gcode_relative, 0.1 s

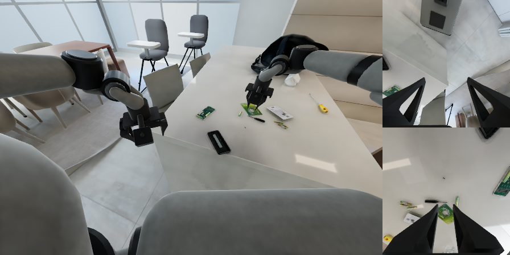R 549 -230 103, -1 1 -100, 53 84 1, 30. L 356 203 127, -1 -1 -100, -31 95 -1, 89. Base. Camera 63 61 459, 71 -1 -71, -2 -100 0

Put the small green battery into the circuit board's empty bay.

T1 G91 G1 X0.0 Y0.0 Z0.0 A0.0 B0.0 C0.0 S29.2
M100 (base) 4.1 2.8 0.0
